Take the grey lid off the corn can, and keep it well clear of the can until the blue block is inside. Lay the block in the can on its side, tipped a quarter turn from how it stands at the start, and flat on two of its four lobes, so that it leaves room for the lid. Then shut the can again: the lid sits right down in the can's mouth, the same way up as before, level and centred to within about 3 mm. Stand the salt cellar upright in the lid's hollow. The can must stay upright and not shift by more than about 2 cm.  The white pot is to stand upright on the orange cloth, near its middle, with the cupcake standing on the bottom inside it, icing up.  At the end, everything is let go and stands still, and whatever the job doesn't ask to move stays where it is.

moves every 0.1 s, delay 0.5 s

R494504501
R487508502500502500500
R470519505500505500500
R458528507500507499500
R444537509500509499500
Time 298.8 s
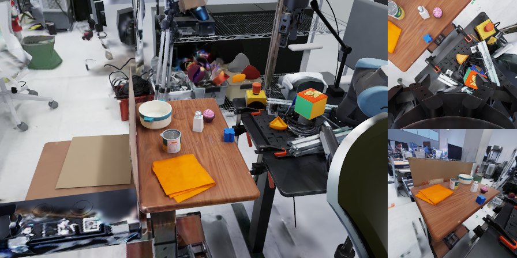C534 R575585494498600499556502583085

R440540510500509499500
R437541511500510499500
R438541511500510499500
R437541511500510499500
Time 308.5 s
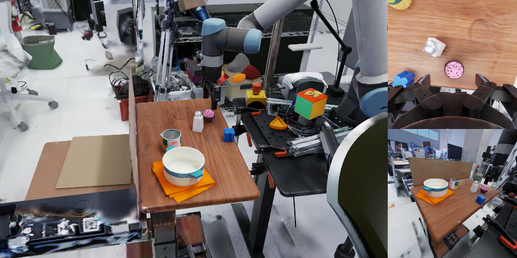C534 R517650509500600500471500596084

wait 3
R499508501500500500490
R499517502500500500490
R499531503499500500491
R500539502
R501533501
R501522500
R501509500
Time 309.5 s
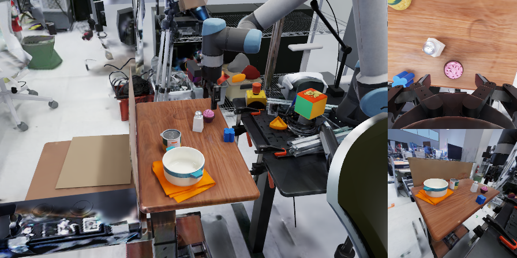C534 R516650509500600500471499596079

R501506500
R502503500500500499460
R502502500500500499460
R501501500500500499460
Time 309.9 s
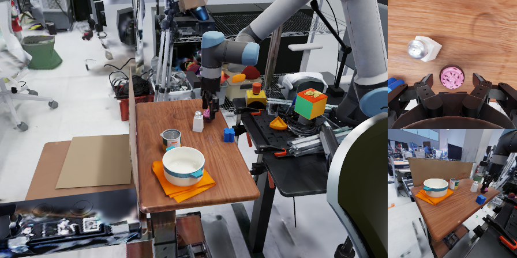C534 R516661510499600500471500596075

R500501500500500500460
R500501500500500500460
R500501500500500500460
R501501499500500499460
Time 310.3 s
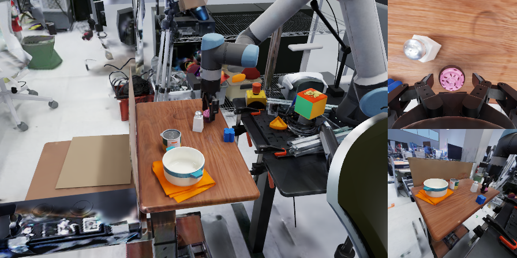C534 R516663510500600500471500596066

hold
R501493499
R500486500
R500466500
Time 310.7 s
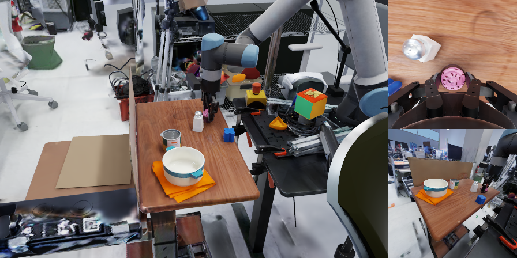C534 R516663510500600500471500596048

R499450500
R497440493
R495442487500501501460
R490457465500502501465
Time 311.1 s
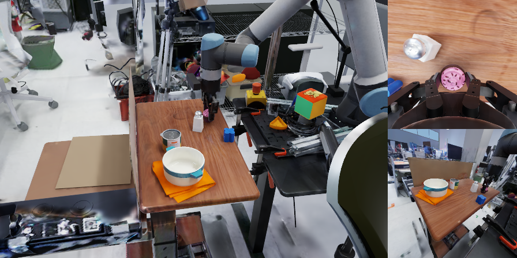C534 R516662510500600500471500596048

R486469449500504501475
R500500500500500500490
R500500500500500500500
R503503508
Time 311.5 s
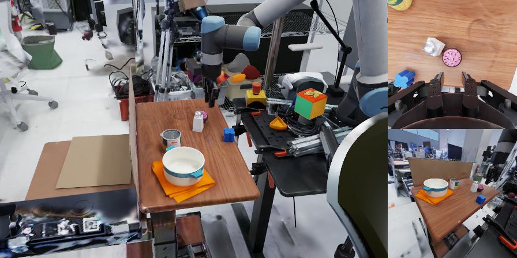C534 R516646508501600500471501596030

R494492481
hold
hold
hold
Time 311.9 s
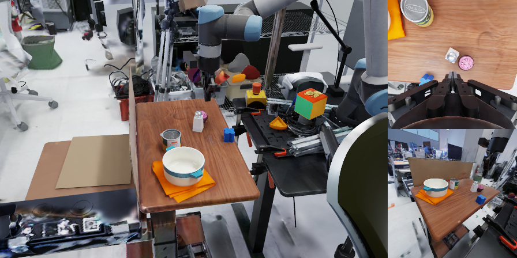C534 R515638501501600500473501596001

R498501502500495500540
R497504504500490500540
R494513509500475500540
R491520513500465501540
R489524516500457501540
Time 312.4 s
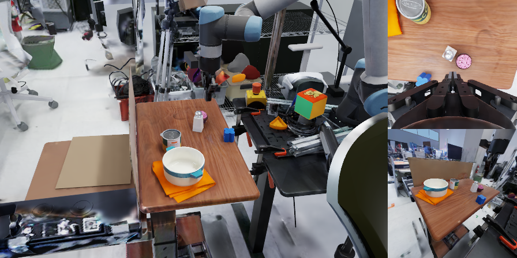C534 R514638499501600500473501596001

R489524516500458501540
R492519512500468500536
R494514508500478500525
R497506504500491500513
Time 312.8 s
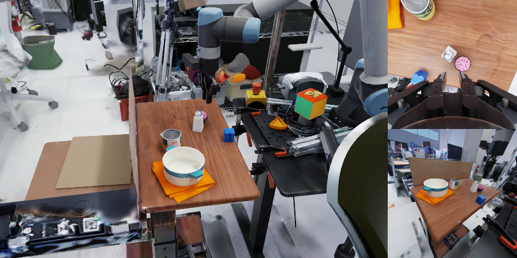C534 R513640501501600500455501589031

R499503502500496500500
hold
hold
hold
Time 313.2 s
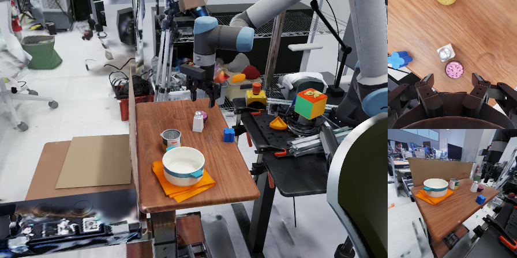C534 R510648506500600500420500559077

R500509501500500500490
R499518501500500500490
R500532501500500500491
R500540500
R501534500
R501522500
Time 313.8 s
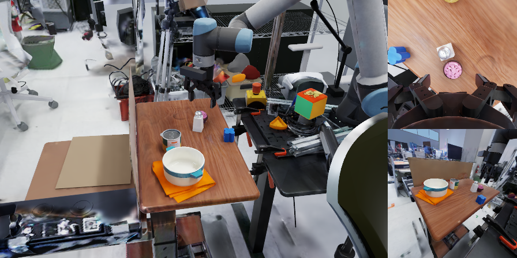C534 R509649506500600500416500555084

R502509500
R502505500
R502501499500500500460
R502501499500500500460
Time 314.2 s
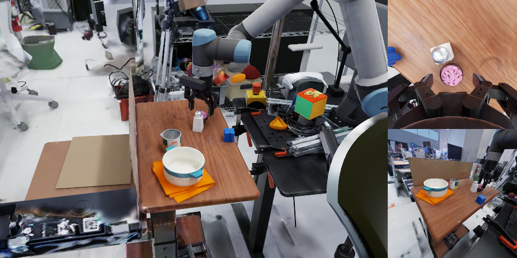C534 R509660507500600500416500555075

R501501499500500500460
R500500500500500500460
R500500500500500500460
R501500500500500500460
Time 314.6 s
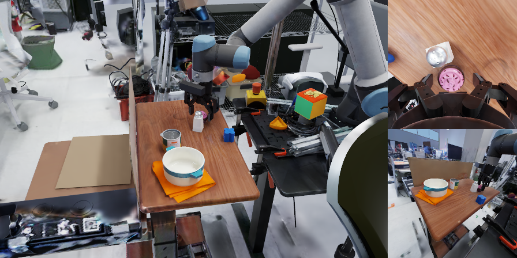C534 R509663507499600500416500555074

R500493500500500500460
R500486500
R500466500
R500451500
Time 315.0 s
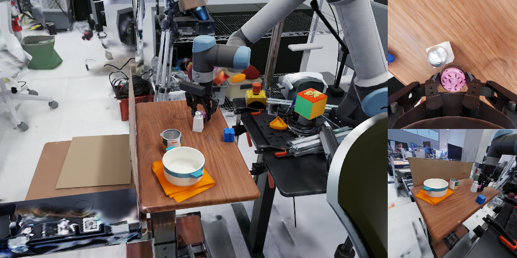C534 R509663507499600500416500555048

R498440495500502500490
R496441489500503500490
R493455469501510500490
R491468452501515501490
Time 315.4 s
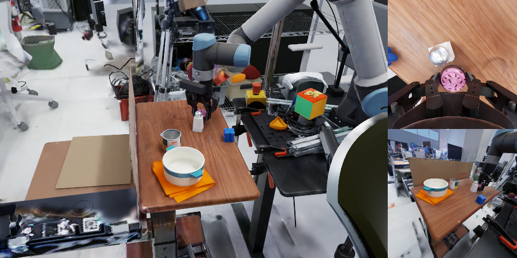C534 R509661507500600500416500555048

R489487436501521501490
R488496432500522501490
R487504428500523501490
R487505428500523500490
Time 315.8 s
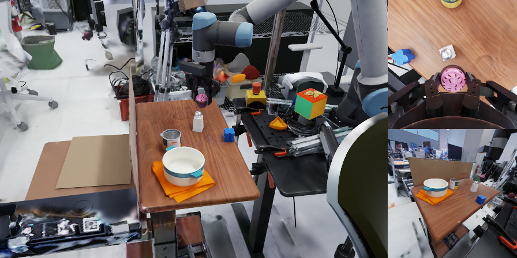C534 R509642504501600499418501557048

R488505428500523500490
R488505429500523500490
R488506429500523501490
R488506428500523500490
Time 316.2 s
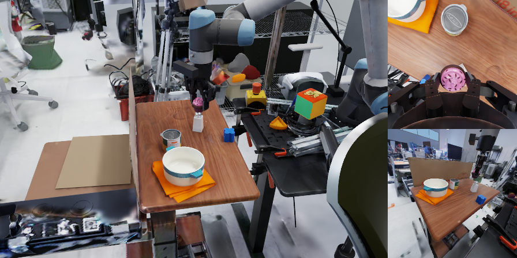C534 R506637482500600500435500576048

R489506435500520500490
R490505442500518500490
R493504460500513500490
R496502472500509500490
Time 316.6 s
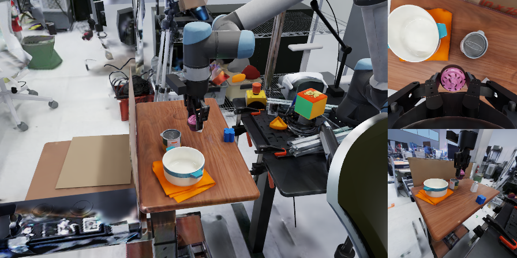C534 R502640456500600500459500591048

R498501488500503500490
R499500494
hold
hold
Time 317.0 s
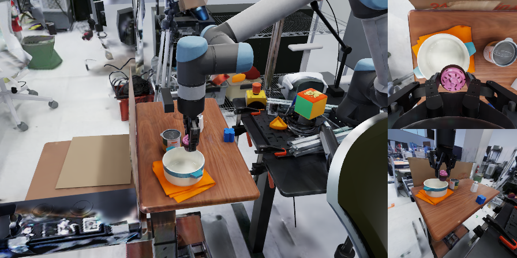C534 R498642434500600500483500599048

hold
R497505500
R495511500
R490526500
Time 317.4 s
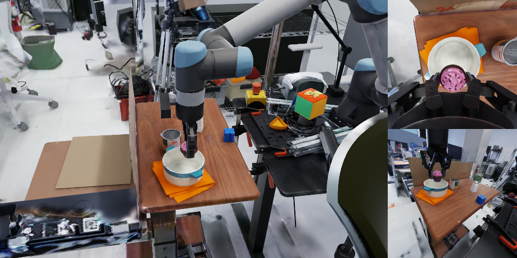C534 R498642429500600500488500599048

R487537501
R489538502
R494531502
R498520501
R499515501
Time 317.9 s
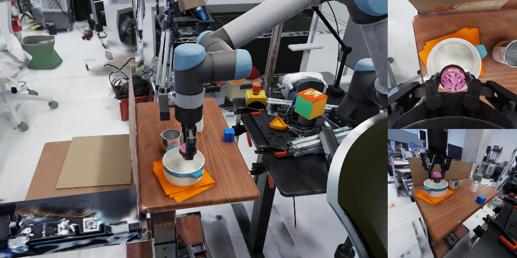C534 R497645429500600500488500599048

R500508501
R500506501
R500503501
R500503501
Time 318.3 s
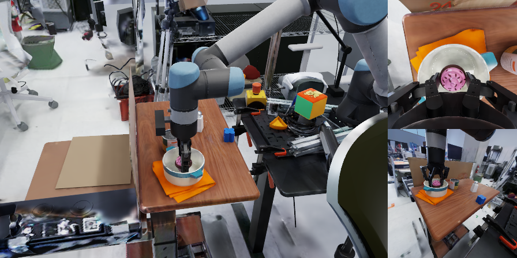C534 R494657429500600500488500599048

R500501501500501500514
R500501501500501500513
R500500501500500500513
R500500501500500500508
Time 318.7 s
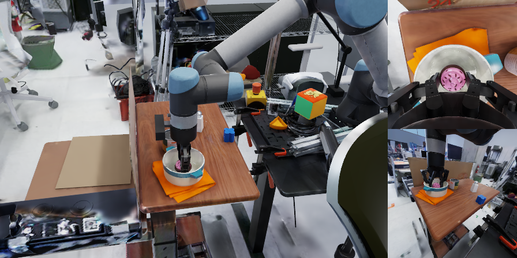C534 R494660429500600500488500599048

hold
hold
hold
hold
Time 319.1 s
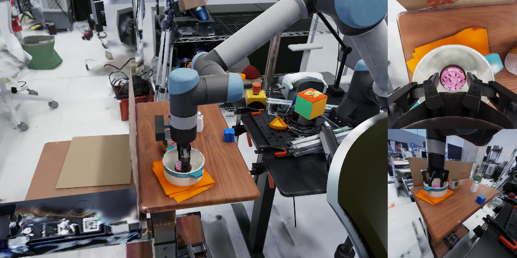C534 R494660429500600500488500599057

R500493500
R500487500
R500470500
R499456499
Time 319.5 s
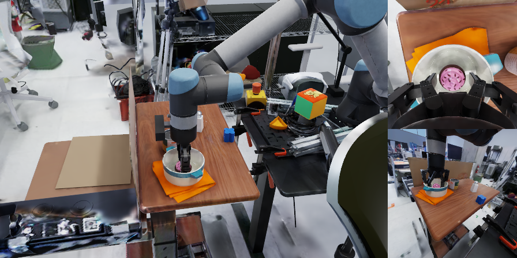C534 R494660429500600500488500599061

R496450508
R494454516
R489471536500500501524
R485483549500500501524
R481500561500500501523
R481507562500500500511
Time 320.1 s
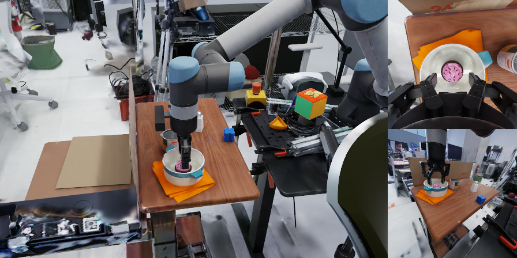C534 R494650430501600500488500599061

R484511555
R487510547
R491507531
R494506521
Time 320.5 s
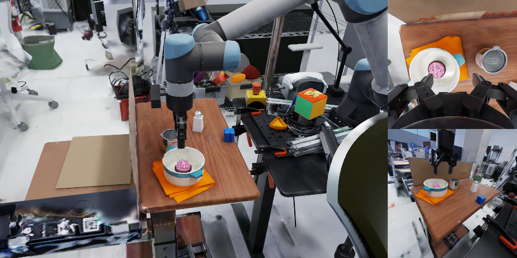C534 R490641443500600500488500599079

R497503508
R499502504
hold
hold
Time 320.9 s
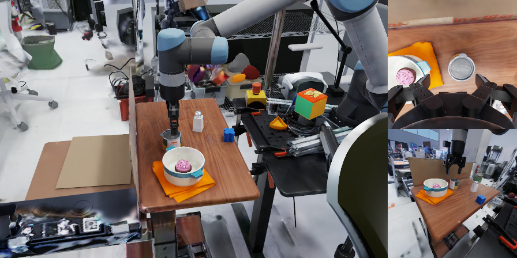C534 R484645462500600500489500599085

hold
hold
R499506499500499500490
R499512499500499500490
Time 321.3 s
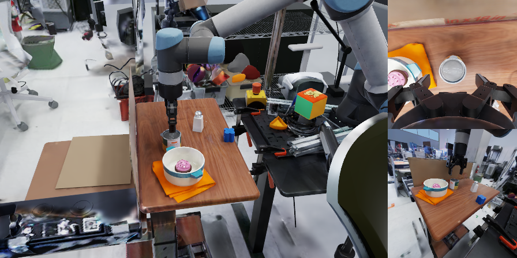C534 R483646466500600500489500599085

R499519499500500500491
R500522499
R500520499
R501515499
R501508499
R501506499
R501503499
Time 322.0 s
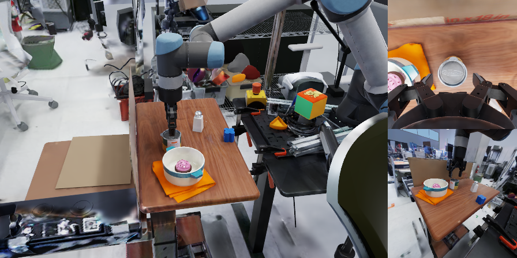C534 R483650466500600500488500599075

R501502499
hold
hold
R500500499500500500474
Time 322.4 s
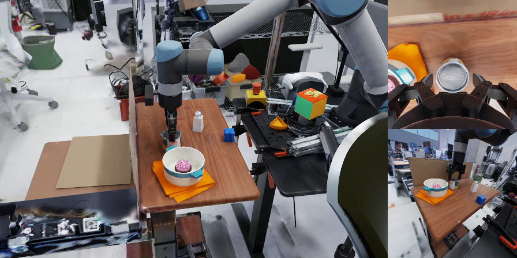C534 R483655466500600500488500599075

R500500500500500500474
R500500500500500500476
R500500500500500500488
R500500500500500500488
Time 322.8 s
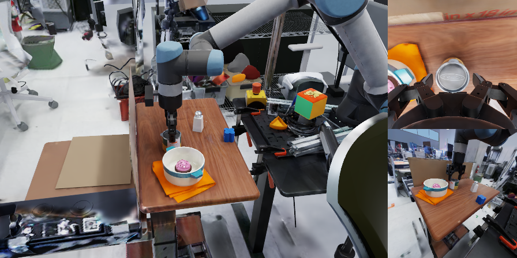C534 R483655466500600500488500599075

R500500500500500500488
R500493500
R500487500
R501470499
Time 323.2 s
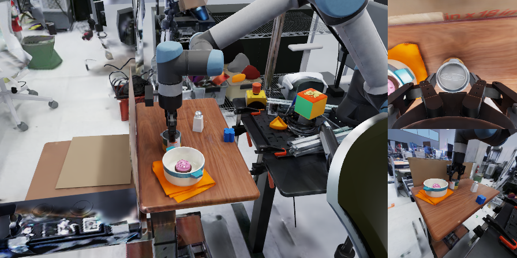C534 R483655466500600500488500599062

R502458499500499501490
R512462496500494501490
R521476494500490501490
R536502489500484500490
R544517487500482500490
R552533484500479500490
R553536484500478501490
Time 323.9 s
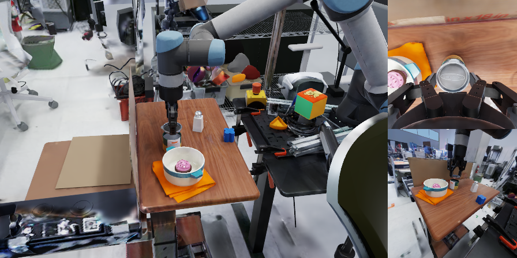C534 R484646465500600500487500599062

R550537485500479501490
R545534487500481501490
R533526490500486501490
R525520492500489500490
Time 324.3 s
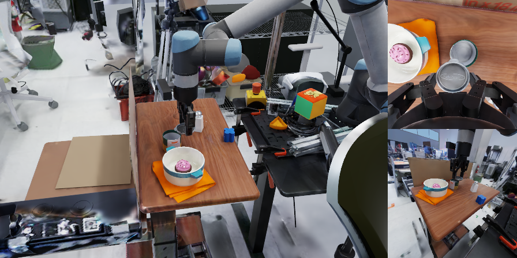C534 R497648462501600500469500595062

R512511496500494500490
R506508498500497500490
R501505499
R500504499
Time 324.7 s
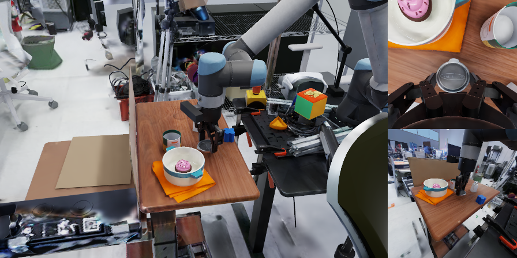C534 R515661457500600500446500584062

R500502499
hold
R500500500500500500515
R500500500500500500515
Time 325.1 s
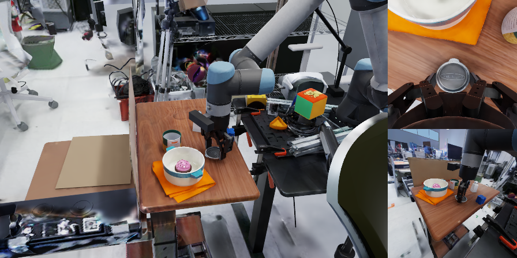C534 R520666456500600500440500580062

R500500500500500500515
R500500500500500500507
hold
hold
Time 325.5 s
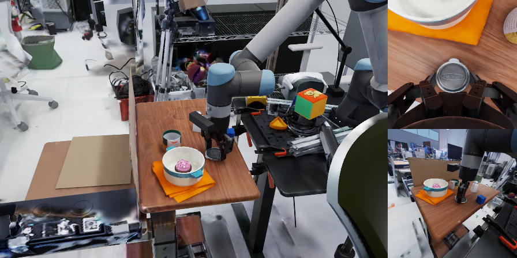C534 R520667455500600500440500580062

R500496500
R500492500
R502489502502495497500
R504489503504491494500
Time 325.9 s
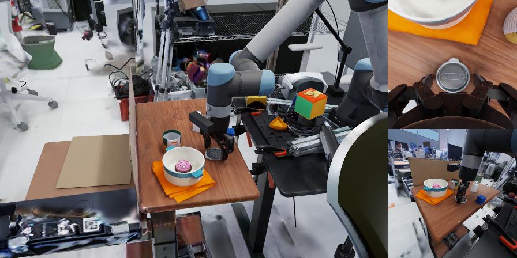C534 R520667455500600500440500580076

R509487507510481489483
R512485509515475486483
R515483512521468484484
R516484512524467484500
R517485513526465487500
R516485513527465489500
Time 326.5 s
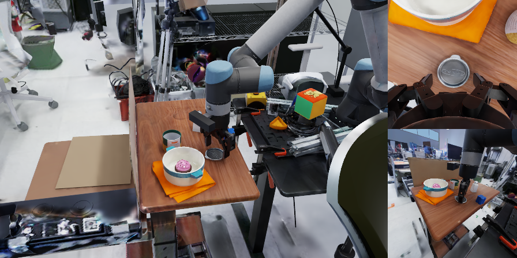C534 R521664456506600504434501575076

R514487512526468493500
R513489510524473495500
R509494507516481497500
R506498504511487498500
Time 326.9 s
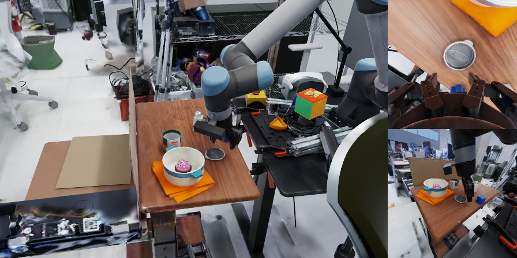C534 R527659461517592534411500545059

R502500502504494499500
R502501501
hold
hold
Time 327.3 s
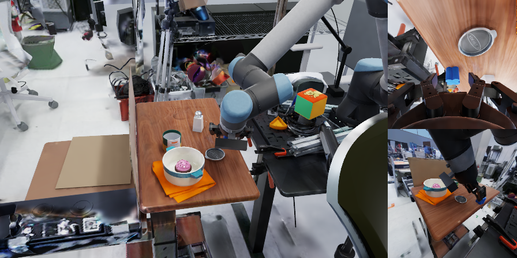C534 R532654465505575566400499508059

hold
hold
R500505506
R500511512500501500500
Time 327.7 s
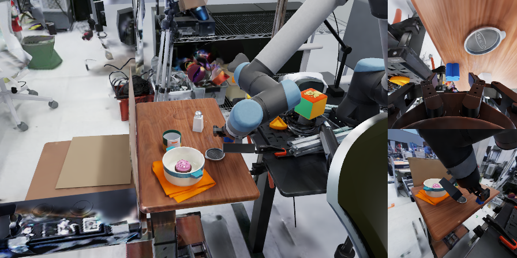C534 R533654466500571571400500500059

R500521522
R500527528
R500523524
R500514515
R500505505
R501503503
